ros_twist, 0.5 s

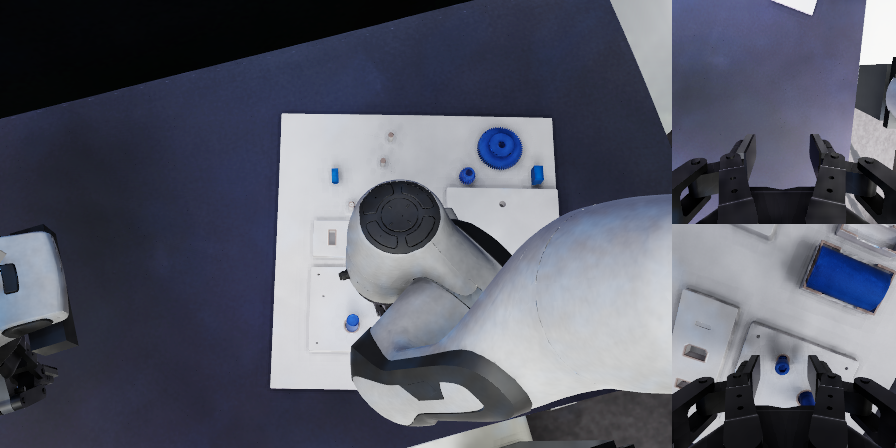R 328 -86 49, 0 0 -100, -100 -5 0, 40. L 326 256 304, -3 -1 -100, -100 -1 3, 44. Camera 166 19 990, 27 -8 -96, -28 -96 0

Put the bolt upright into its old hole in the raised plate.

right_twist: {linear: {x: 0.000, y: -0.001, z: 0.001}, angular: {x: 0.00, y: 0.00, z: 0.00}}
right_gripper: {position: 0.040}
left_twist: {linear: {x: 0.000, y: 0.000, z: 0.000}, angular: {x: 0.00, y: 0.00, z: 0.00}}
left_gripper: {position: 0.044}
